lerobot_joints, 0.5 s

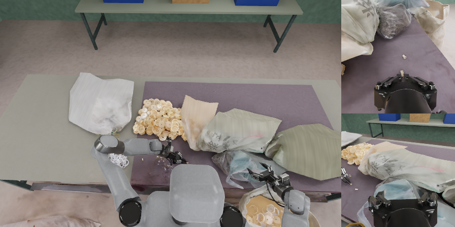R joints -133 52 109 123 49 -33 -52, 295 -444 225, 74 31 -60, 39 -92 0, 88. L joints 147 56 -77 -98 -64 -5 24, 375 -56 11, -11 -74 -67, -99 15 -1, 5. Camera -83 27 1350, 55 3 -84, 3 -100 -1
{"right_j1.pos": -132.7, "right_j2.pos": 52.0, "right_j3.pos": 109.3, "right_j4.pos": 122.7, "right_j5.pos": 49.2, "right_j6.pos": -33.0, "right_j7.pos": -52.0, "right_grip.pos": 100, "left_j1.pos": 147.3, "left_j2.pos": 56.0, "left_j3.pos": -77.1, "left_j4.pos": -98.2, "left_j5.pos": -64.3, "left_j6.pos": -5.1, "left_j7.pos": 24.4, "left_grip.pos": 6}

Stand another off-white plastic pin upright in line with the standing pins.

{"right_j1.pos": -132.7, "right_j2.pos": 52.0, "right_j3.pos": 109.3, "right_j4.pos": 122.7, "right_j5.pos": 49.2, "right_j6.pos": -33.0, "right_j7.pos": -52.0, "right_grip.pos": 100, "left_j1.pos": 138.4, "left_j2.pos": 50.9, "left_j3.pos": -73.5, "left_j4.pos": -107.8, "left_j5.pos": -47.4, "left_j6.pos": -4.4, "left_j7.pos": 17.7, "left_grip.pos": 0}
